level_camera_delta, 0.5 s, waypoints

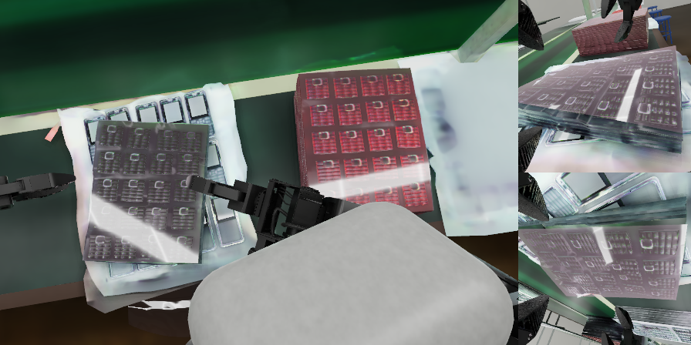R -120 746 150, -77 55 32, -58 -82 1, 92. L -383 744 154, 78 54 30, -57 82 1, 92. Camera 882, 0 97 23, 100 0 0

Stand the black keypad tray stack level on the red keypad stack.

R484551498500500500500 L522552499500500500500
